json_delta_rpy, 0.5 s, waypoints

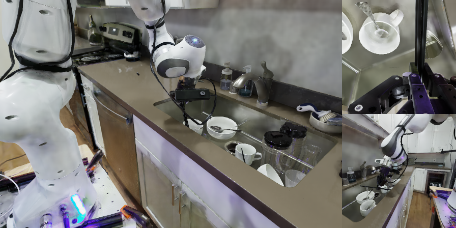R 547 151 49, 20 41 -89, -87 49 3, 13. Camera -17 -506 467, 53 70 -48, 79 -61 -1

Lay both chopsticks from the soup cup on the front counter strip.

{"arm": {"position": {"x": -79.7, "y": -28.0, "z": 21.6}, "rotation": {"roll": 10.9, "pitch": -7.0, "yaw": 16.5}, "grip": 0.00}}
